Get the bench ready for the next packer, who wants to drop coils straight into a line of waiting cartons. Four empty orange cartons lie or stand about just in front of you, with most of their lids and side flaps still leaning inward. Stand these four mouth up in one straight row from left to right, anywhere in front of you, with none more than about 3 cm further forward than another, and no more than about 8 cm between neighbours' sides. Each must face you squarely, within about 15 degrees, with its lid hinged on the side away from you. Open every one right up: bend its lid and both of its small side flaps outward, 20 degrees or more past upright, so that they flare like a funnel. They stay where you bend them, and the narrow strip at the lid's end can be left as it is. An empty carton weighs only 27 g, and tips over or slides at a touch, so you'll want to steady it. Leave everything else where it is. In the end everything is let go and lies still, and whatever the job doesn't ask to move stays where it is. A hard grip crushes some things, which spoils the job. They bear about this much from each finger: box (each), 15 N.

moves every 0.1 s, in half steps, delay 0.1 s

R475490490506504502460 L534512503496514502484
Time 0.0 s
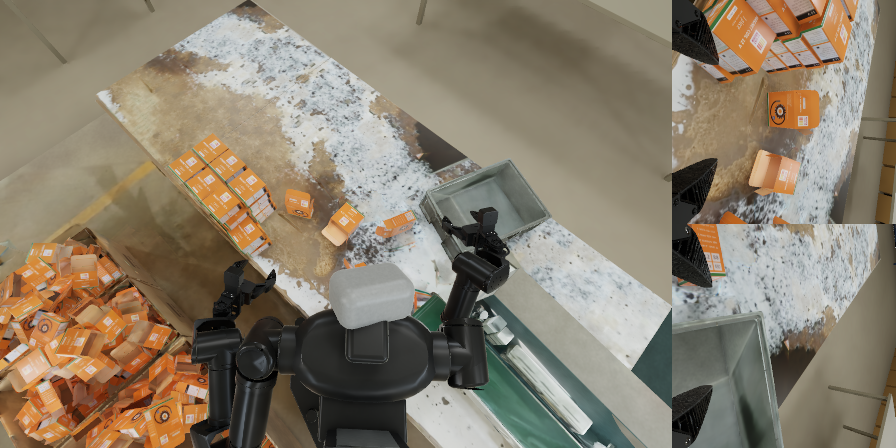C568 R608776374487558581598498517093e584772259 L436777329527557578594501466093e435740199

R450482480510508503460 L569524509492526505484
R423476470514508505460 L603534512490538505486
R415472467518510505460e463502413 L620536515490546505494e384498575
R414478459516508505460 L625538512491552507500e378502602
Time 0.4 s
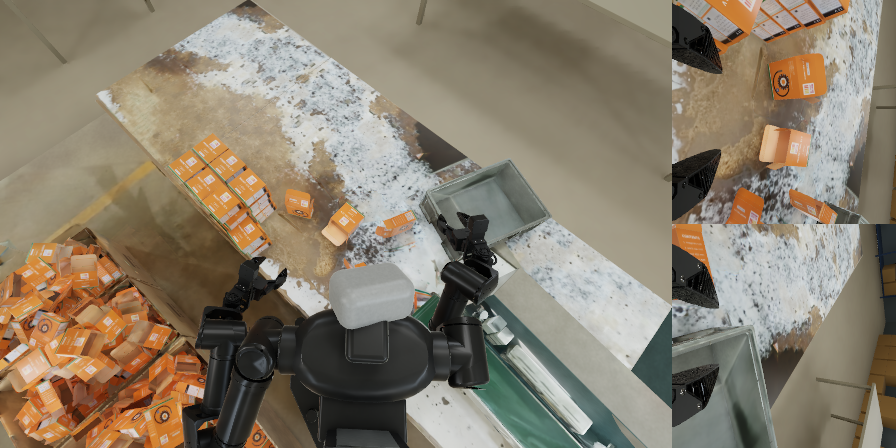C568 R601773371491552585599498512056e576773254 L447781331537561570588502452078e426741203

R424486450514506503460 L623538508491554509500
R434496447512502503473 L619534509493554509500
R441510440508500503487 L615532507495554508500
R453522438506496502500 L603528504495552508500
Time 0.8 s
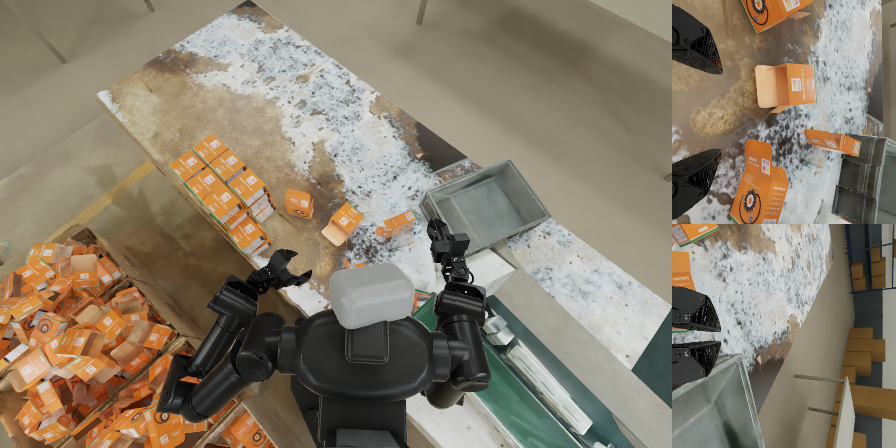C568 R583768362494539592600500507006e573769229 L475790333557568546561502421077e403743231

R457530435506492502500 L593524503497550508500
R463538433504494502500e513426383 L584520501499548510500
R464544431502494500500e524420394 L580518500499550510500
R464544429502490500500 L574514498499552512500
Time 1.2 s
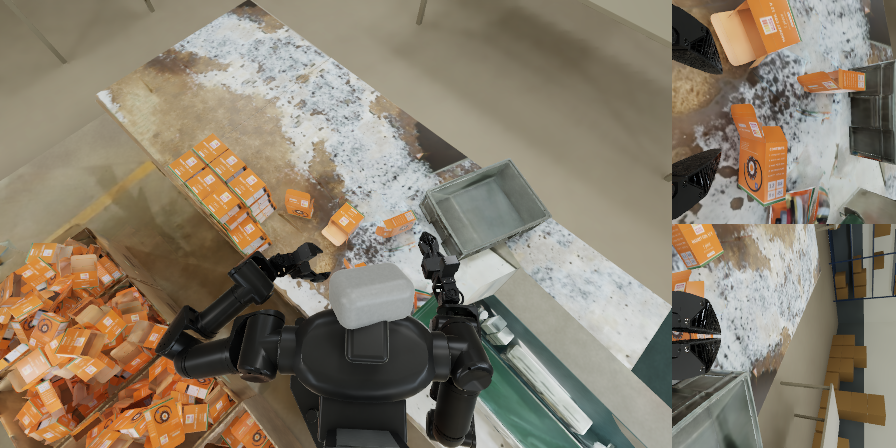C568 R576769352490532594599500510002e573759207 L492794333565572525534502406077e396743257

R462542431502490502500 L570514498501552512500
R464544431500492500500e533424439 L568508495503552512500
R463540433502492500500e548428450 L564506493503552512500
R468536444502492502500 L556504492503554510500
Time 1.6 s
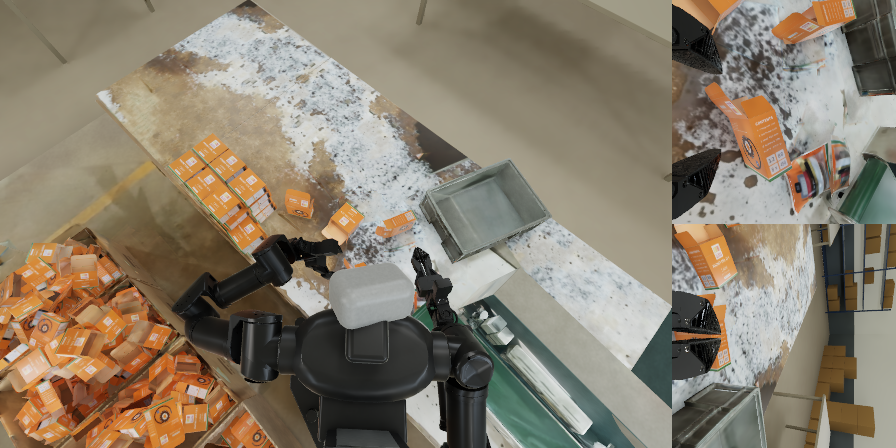C568 R568775338484526595599499516002e577742191 L508797331562578497492503400077e403743283

R476532456500494502500 L548504492503554510500
R488518477e548478496 L538502493505552512500
R493510491e565486505 L533500491505554512500
R494502498 L529502492503554510500
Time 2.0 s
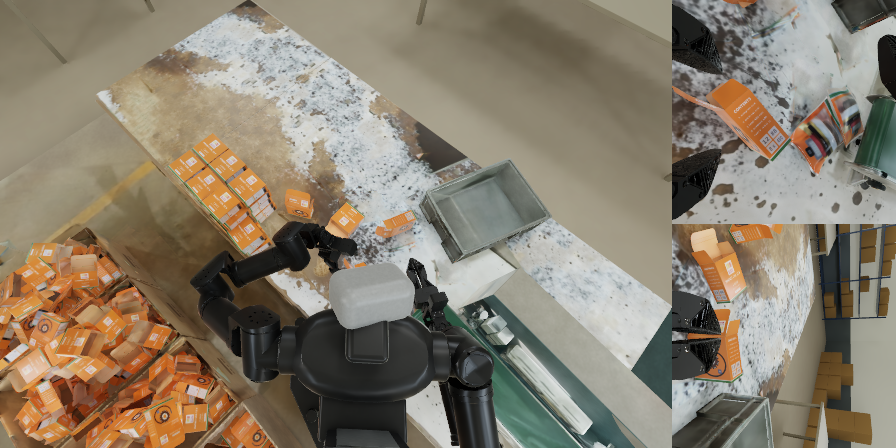C568 R565780331482525595598500519002e583735187 L516797329553582479458503409077e411743297

R496502498 L526504496503552510500
Re541494509 L522506496501552508500
Re549492510 L522508496500554504500
R496502498 L520514502500552502500
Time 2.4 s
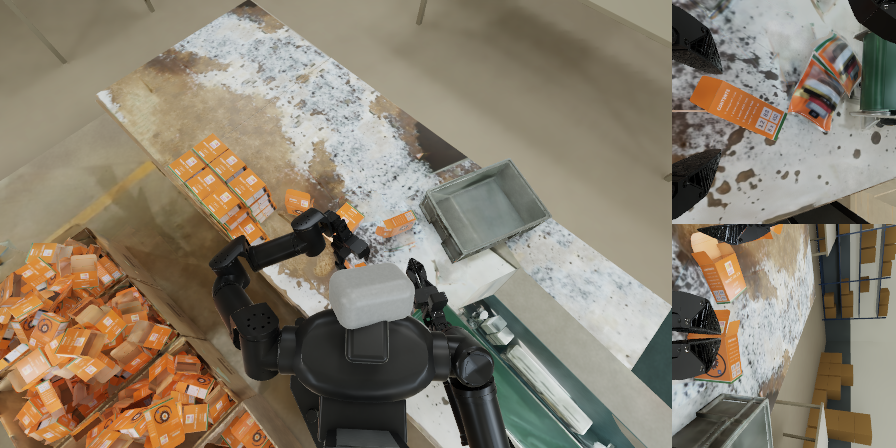C568 R565779331482525595598500519002e591734188 L521797326535585461426500433077e423741309

L520516502500552500500
L516514505498540500500e557478540
Re531494508 L514512505498528500500e545474535
Re529494508 L505508508500514500500
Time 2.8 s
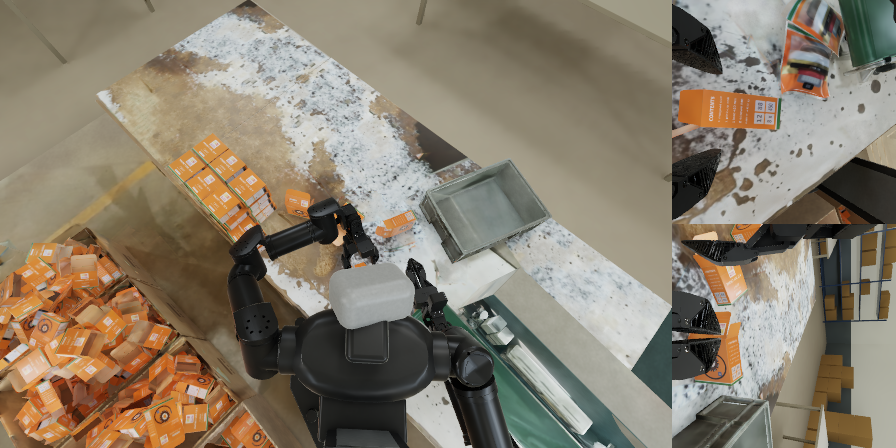C568 R564780331481525595598500520002e593734189 L525800326519585450406500465077e436739317

L502504502
hold
hold
hold
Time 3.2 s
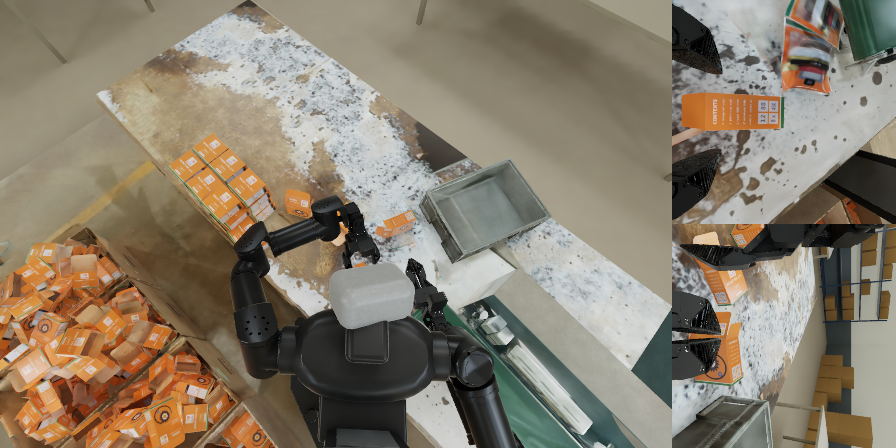C568 R564780331481526595598500520002e596733190 L525801327517585449405500469077e439737319

hold
hold
hold
hold
L505526486500500498486
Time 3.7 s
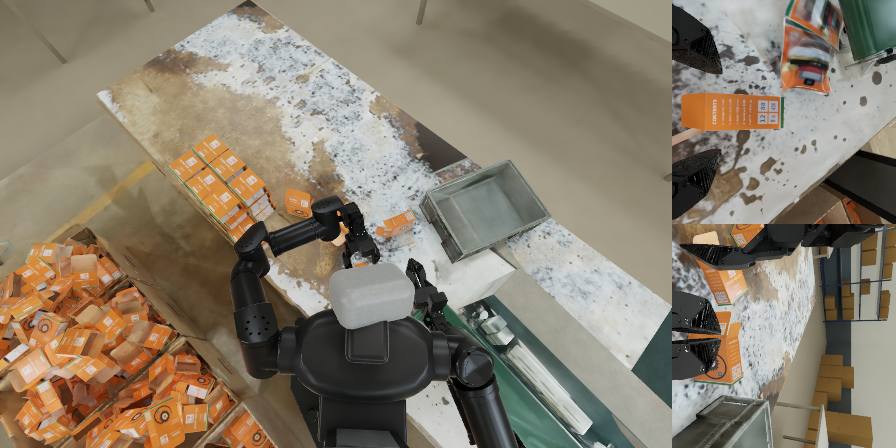C568 R564780331481526595598500520002e596733190 L525801326517585449405500469077e439738319

L508552471500500494486
L505564459498502496489
L505562461498500500495
L506548471
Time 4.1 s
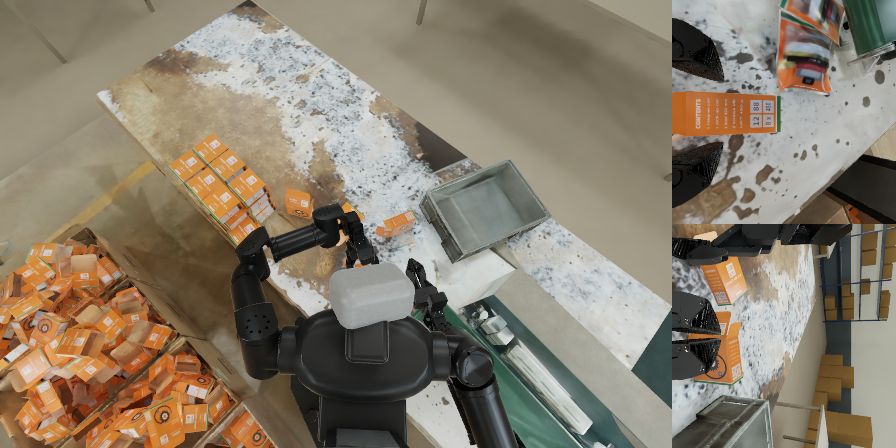C568 R564780331481526595598500520002e596733190 L527810322519584449405503469064e439741316

L506534477e504506498
L501518490e500498502
L498506496
hold
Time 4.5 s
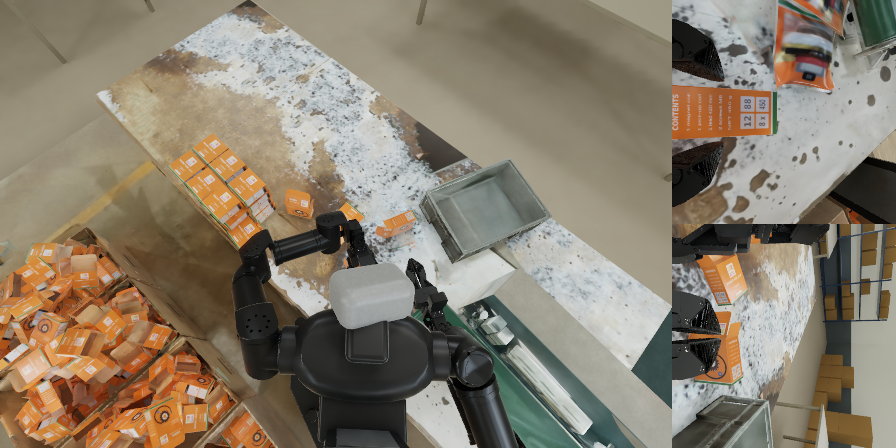C568 R564780331481526595598500520002e596733190 L528816318519584449405503469063e439742315

hold
L500500502500500500481
L498500502500500500481
L500500500500500500485
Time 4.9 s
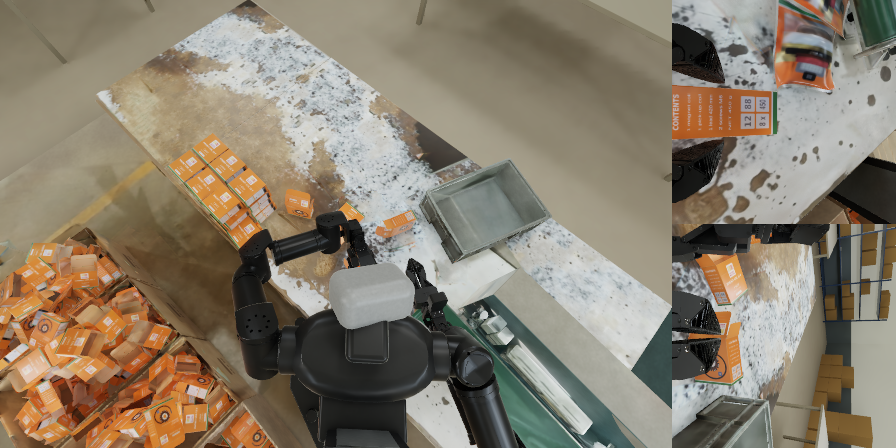C568 R564780331481526595598500520002e596733190 L528816318519584449405503469054e439742316

L500500500500500500494
hold
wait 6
L500476500
L500452502502502500500
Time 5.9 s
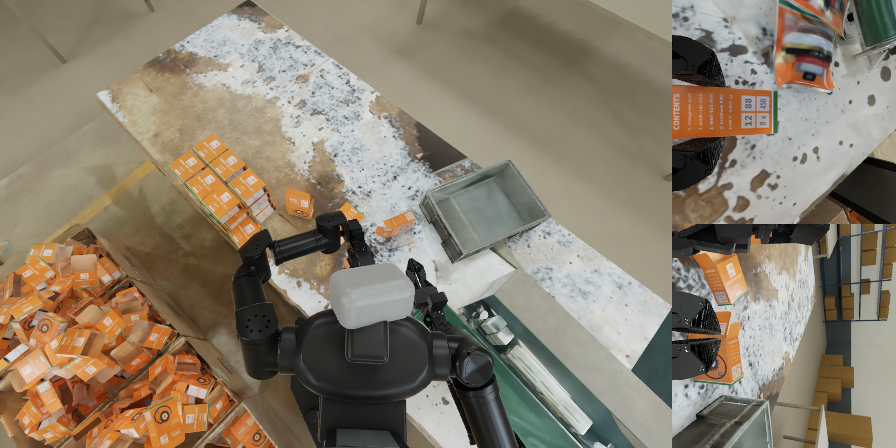C568 R564780331481526595598500520002e596733190 L528816318519584449405503469047e439742316

L509452515517514491500
L516466525531524482500
L518478527536532479500
L518484527538534479500
